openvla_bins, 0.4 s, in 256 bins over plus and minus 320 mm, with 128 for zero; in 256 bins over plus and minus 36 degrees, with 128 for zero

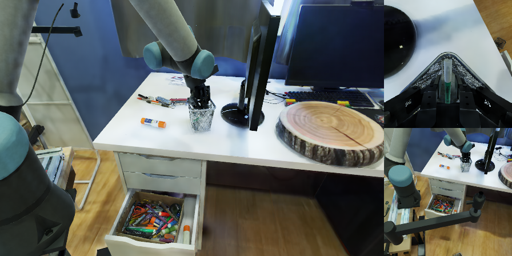R 49 -66 809, 29 88 38, -52 48 -71, 23. Camera 490, 1 -82 -57

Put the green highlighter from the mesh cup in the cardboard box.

128 128 128 128 128 128 43
